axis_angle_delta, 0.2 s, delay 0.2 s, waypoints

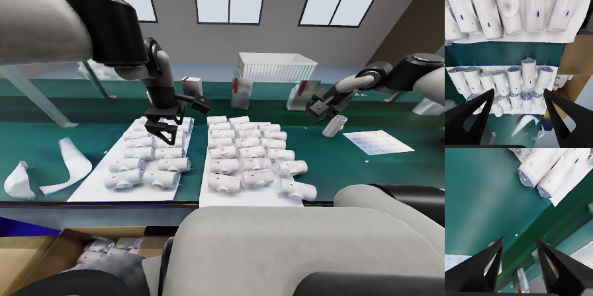R 509 -311 117, 29 6 -95, 75 61 27, 58. L 355 200 153, 3 1 -100, -100 1 -3, 89. Base. Camera 62 61 390, 69 -1 -72, 0 -100 2

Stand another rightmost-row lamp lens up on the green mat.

right position: 1.7 3.8 0.2; rotation: 0.68 0.48 -0.55 14.8; gripper: 5.8
left position: 0.0 0.0 0.0; rotation: -0.98 0.10 0.18 0.4
base: 0.0 0.0 0.0
